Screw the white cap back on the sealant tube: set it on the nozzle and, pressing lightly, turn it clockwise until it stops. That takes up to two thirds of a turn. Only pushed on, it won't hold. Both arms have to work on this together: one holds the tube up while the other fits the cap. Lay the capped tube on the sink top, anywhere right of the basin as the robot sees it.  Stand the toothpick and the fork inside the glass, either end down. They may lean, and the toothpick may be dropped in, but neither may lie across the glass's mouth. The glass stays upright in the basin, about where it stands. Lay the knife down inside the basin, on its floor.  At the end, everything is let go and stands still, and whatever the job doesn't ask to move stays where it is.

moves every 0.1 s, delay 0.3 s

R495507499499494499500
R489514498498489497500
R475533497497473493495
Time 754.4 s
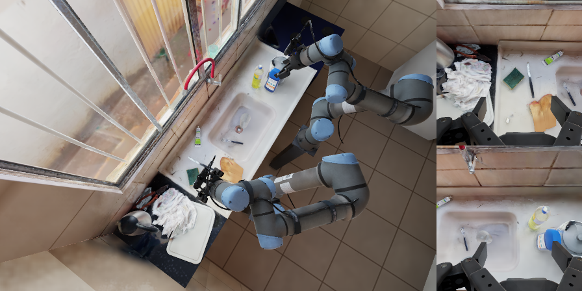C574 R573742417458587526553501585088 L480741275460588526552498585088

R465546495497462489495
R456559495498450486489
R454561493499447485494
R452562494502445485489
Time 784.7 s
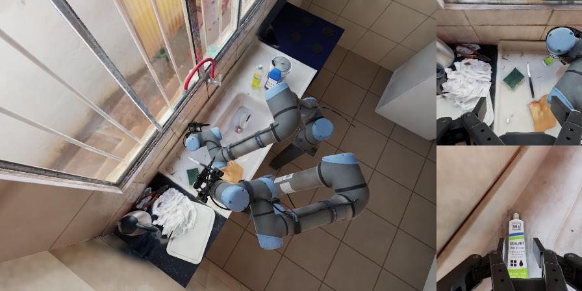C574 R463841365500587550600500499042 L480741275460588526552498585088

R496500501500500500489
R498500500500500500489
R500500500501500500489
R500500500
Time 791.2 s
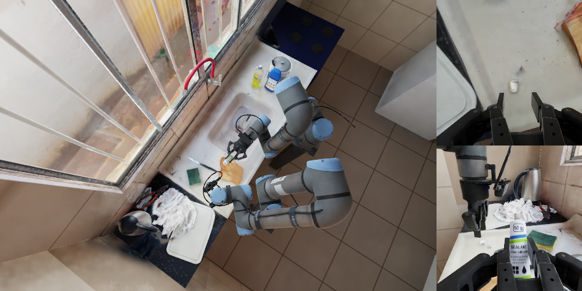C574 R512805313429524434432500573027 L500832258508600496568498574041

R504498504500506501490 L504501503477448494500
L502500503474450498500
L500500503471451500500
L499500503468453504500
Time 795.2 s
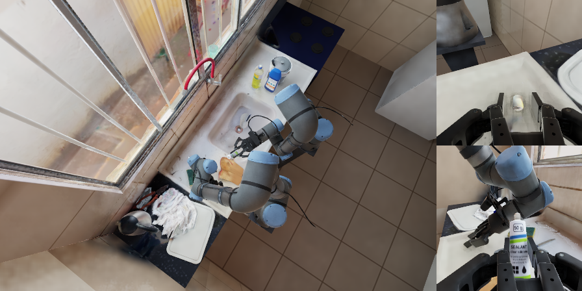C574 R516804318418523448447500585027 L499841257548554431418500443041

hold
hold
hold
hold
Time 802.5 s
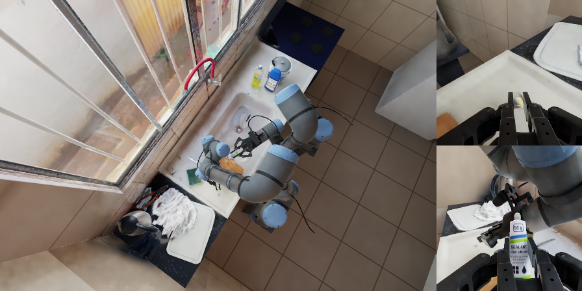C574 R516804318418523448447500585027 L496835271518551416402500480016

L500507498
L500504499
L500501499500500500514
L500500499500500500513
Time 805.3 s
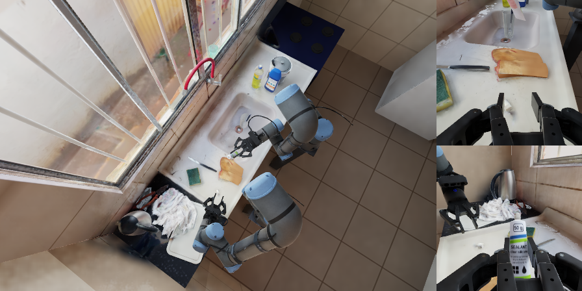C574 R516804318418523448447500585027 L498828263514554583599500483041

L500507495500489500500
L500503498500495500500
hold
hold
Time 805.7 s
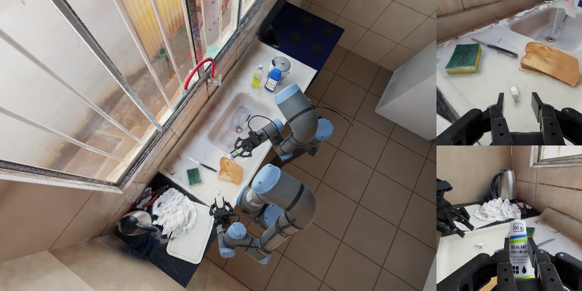C574 R516804318418523448447500585027 L497832260483554582598500521041

hold
hold
L499505507
L497511514500502500500
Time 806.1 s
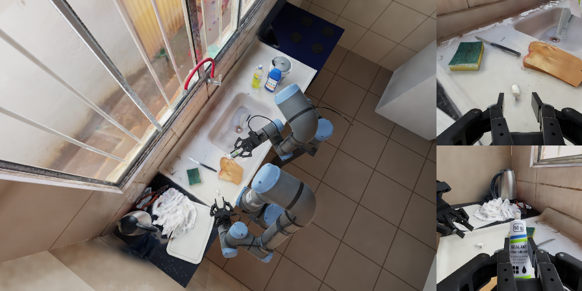C574 R516804318418523448447500585027 L497832260483554582598500521041

L495520526
L494525532
L496521527
L497514517
L499505506
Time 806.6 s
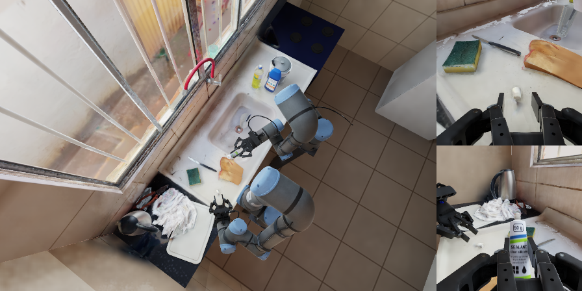C574 R516804318418523448447500585027 L496838267484554582598500519041

L500502503
hold
hold
hold
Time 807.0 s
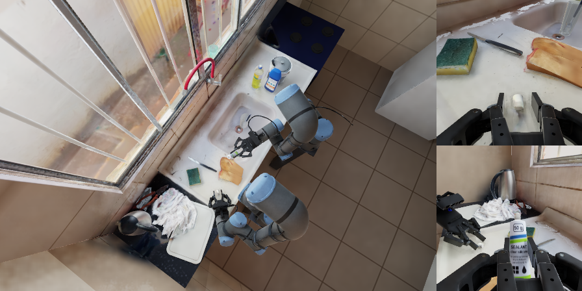C574 R516804318418523448447500585027 L495841271484554582598500519041

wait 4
L500500500500501500480
L500500500500501500480
L500500500500501500480
L500500501500500500495
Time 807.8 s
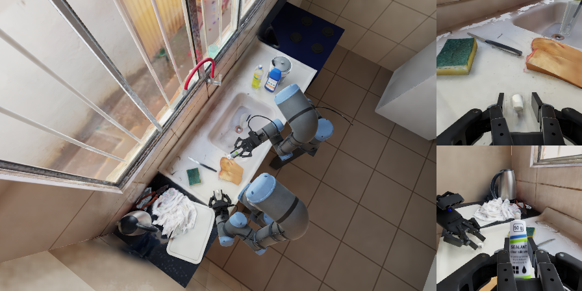C574 R516804318418523448447500585027 L495841271484554583598500519041

hold
hold
hold
hold
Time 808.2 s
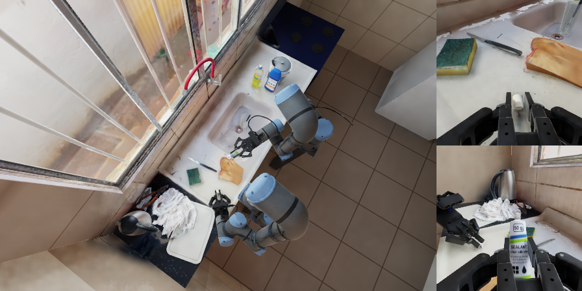C574 R516804318418523448447500585027 L495841271485554583598500518021

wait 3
L500500500500500500480
L500500500500500500480
L500500500500500500481
L500500500500500500486
L500500500500500500486
L500500500500500500486
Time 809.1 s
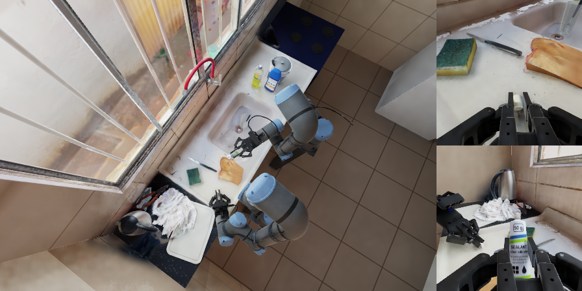C574 R516804318418523448447500585027 L495841271485554583598500518015

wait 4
L500495499
L500491498
L501479496
L501472495
L501473495
L501481497
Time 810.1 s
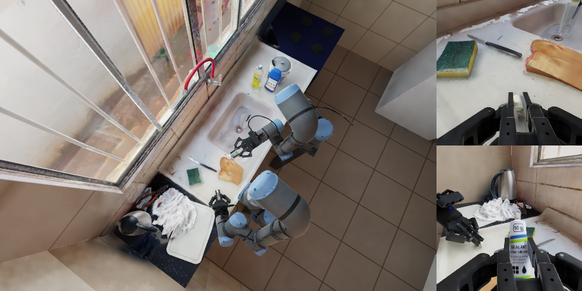C574 R516804318418523448447500585027 L495838271485554583598500518015

L501492498
L500496499
hold
hold
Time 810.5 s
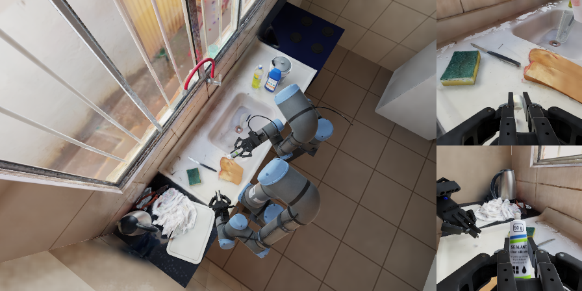C574 R516804318418523448447500585027 L495830270485554583598500518015

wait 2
L502496502500502494490
L503493503500505489490
L505481509496511474490
L506472514493515464490
L504460523483518454490
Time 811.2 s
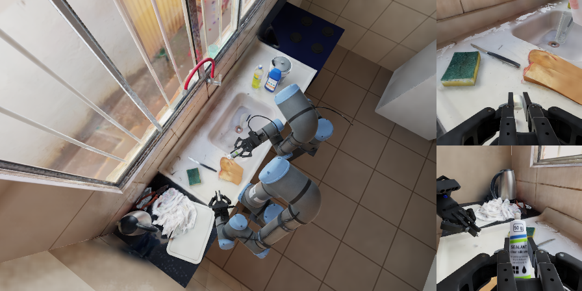C574 R516804318418523448447500585027 L496829270490555583599494516015

L502457528476519454490
L500452539465519458490
L500450545460519463490
L503449554455517474490
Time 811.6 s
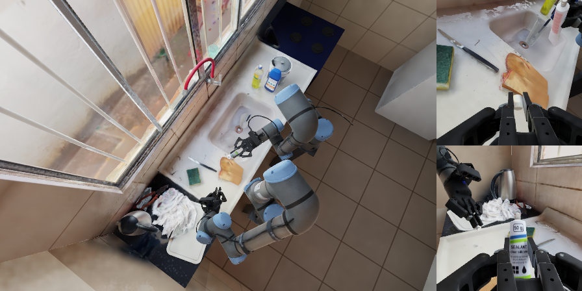C574 R516804318418523448447500585027 L497816277536562570586448503015

L505450556454516481490
L511455556457514492490
L512459553461512497490
L517479542473509501490
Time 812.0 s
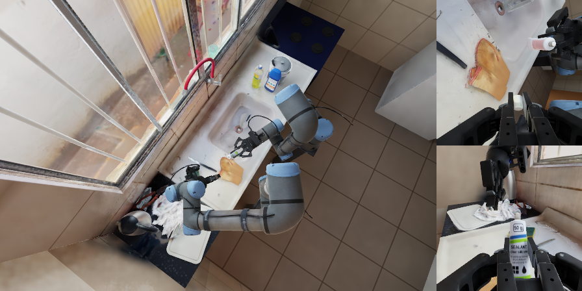C574 R516804318418523448447500585027 L498798294570567522564426522015

L519496533482506501490
L518513519493502501490
L514516513497501501490
L507513504
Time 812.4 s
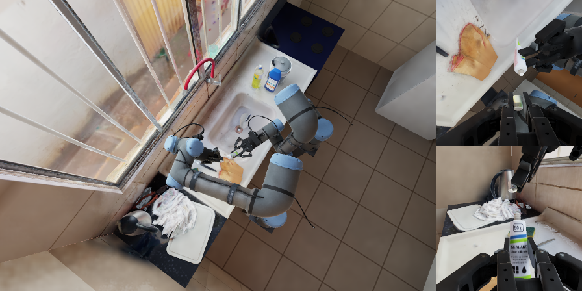C574 R516804318418523448447500585027 L503788310572568487566437540015

L504505502
hold
hold
L501502501499501497490
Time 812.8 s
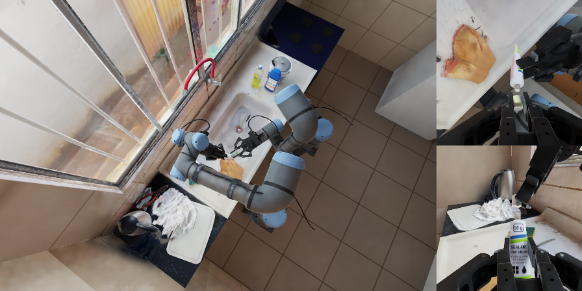C574 R516804318418523448447500585027 L506792314572568485567439541015

L502503502499503494490
L503505503499503495490
L503505502500502498490
L503505502
L502504502
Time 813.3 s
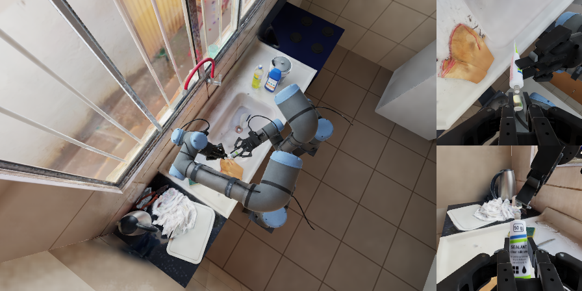C574 R516804318418523448447500585027 L507793314575564482565436540015

L502503502
L502504501
L503504501
L503504501
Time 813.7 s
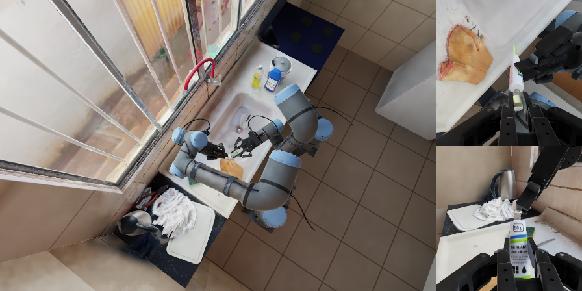C574 R516804318418523448447500585027 L508794315574565482565436540015

L502502501503504501490
L502501502506508503490
L503501502512517507490
L503501502516523511490
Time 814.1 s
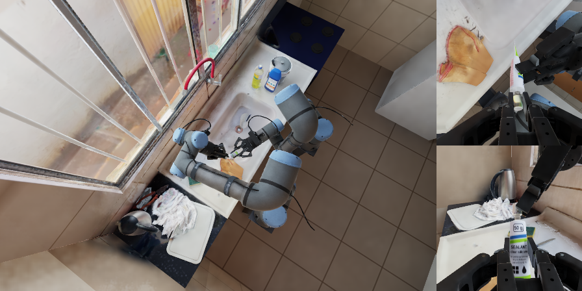C574 R516805318418523448447500585027 L508795315574565482566436540015

L503500501521531514490
L503500501523534515490
L504499500526538516490
L503500500527538517490
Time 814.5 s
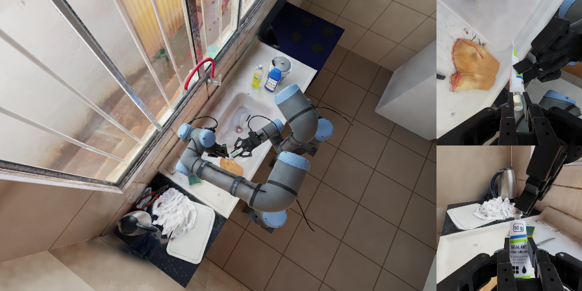C574 R516805318418524448447500585027 L509795315560577477580440509015

L503499500527539518490
L503500499526538518490
L503500499526539518490
L503500499526539517490
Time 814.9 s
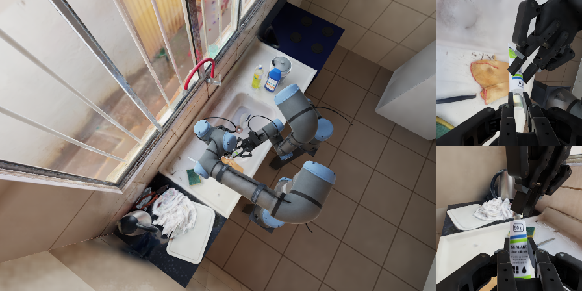C574 R516804318418523448447500585027 L510795315532593484581464454015

L503500499526537516490
L502501499525535515490
L502501499521530513490
L502501499517525511490
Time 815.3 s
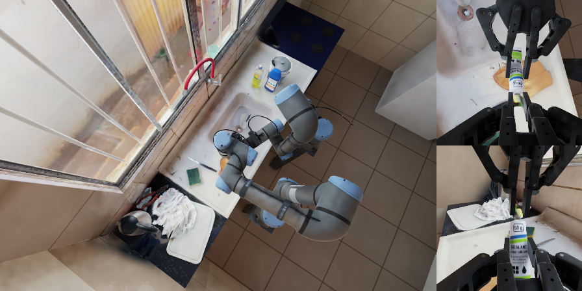C574 R516804318418523448447500585027 L510795315508600506552501414015

L501501499509514506490
L501501500504506502490
hold
hold
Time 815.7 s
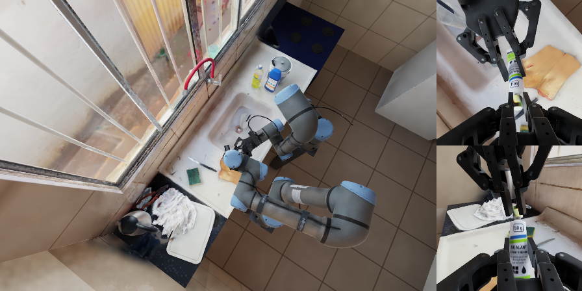C574 R516804318418523448447500585027 L511795314499597526523525406015

hold
L501501500506508504490
L501502499512517507490
L501502499520529513490
L501502499524535515490
L501502498527538518490
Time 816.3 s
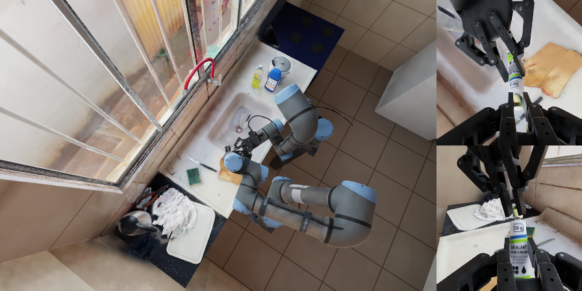C574 R516804318418523448447500585027 L511795314497594534510534407015

L500502498526537516490
L500502499517525511490
L500502499517526511490
L500503499518526512490
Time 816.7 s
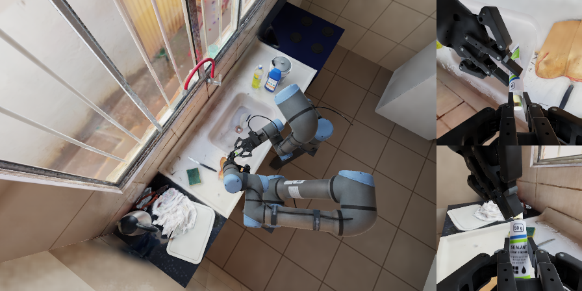C574 R516804318418523448447500585027 L511796314502579561463558427015

L500502499518525511490
L499502500519526512490
L499502499521530513490
L498503499527539517490
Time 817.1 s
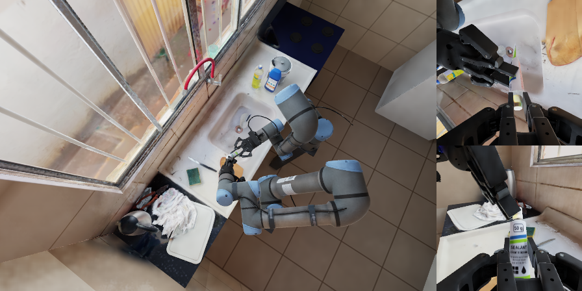C574 R516804318418523448447500585027 L511796314513565575435563458015

L499503499527539517490
L499502500527540518490
L499502501527539518490
L499502501524535516490
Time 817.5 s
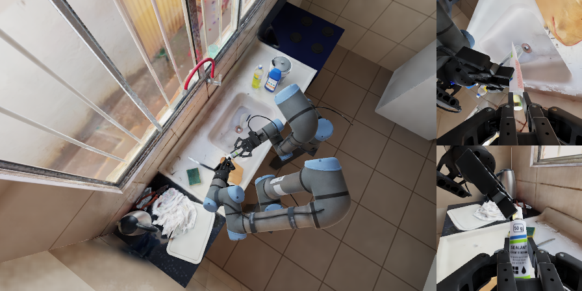C574 R516804318418523448447500585027 L510797313536546581416554506015

L499502501521530513490
L500501500512518507490
L500501500505508503490
hold
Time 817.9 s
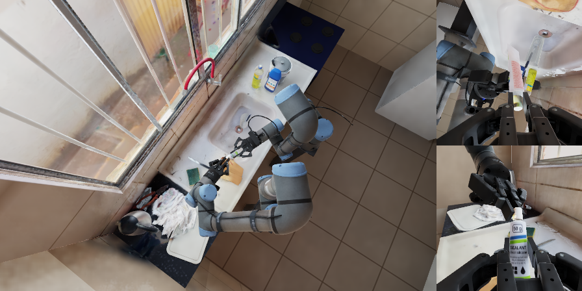C574 R516804318417523448447500585026 L509797314562533571422528556015

hold
hold
hold
L500500500500500500522
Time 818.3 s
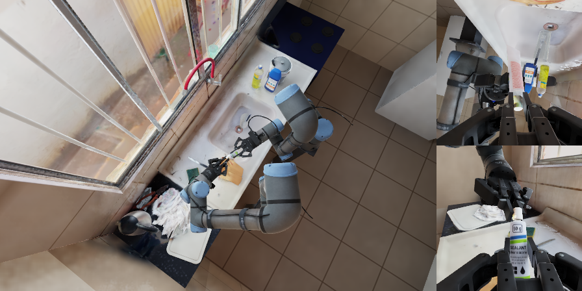C574 R516804318418523448447500585026 L509797314566531568425523562015

L500499500500500500522
L496496496500500500522
L492492492500500500513
L480491487
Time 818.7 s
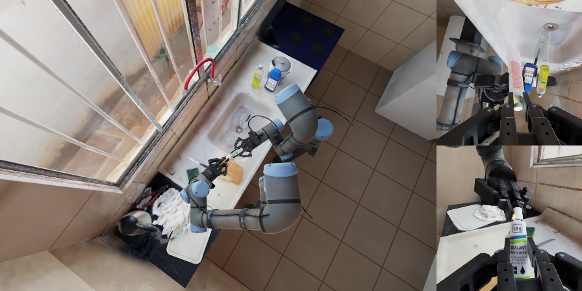C574 R516804318418523448447500585026 L509797314566531568425523562023

L472493484
R504500508 L469503487498505503505
R508499515 L473511491495510507505
R519497536500500499490 L477520496489522516507
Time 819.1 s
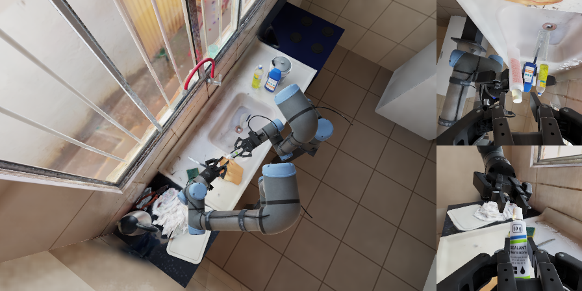C574 R516804318418523448447500585026 L504795310566531568425523562037

R527495550501500498490 L479523497485530522500
R534493566503500495490 L480526499485541532500
R536494568505501493490 L480527499486545537500
R537493571506502490490 L480527499492548541505
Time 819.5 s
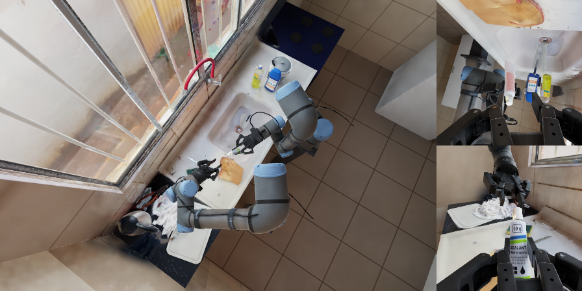C574 R521803329418524448447500585026 L495800307573549548437519576043

R537494570507502488490 L480525500496548542505
R537493570508502486490 L481525501503548541507
R537493570508501486490 L482526502507547541500
R539496569508502487490 L485527501511540534500
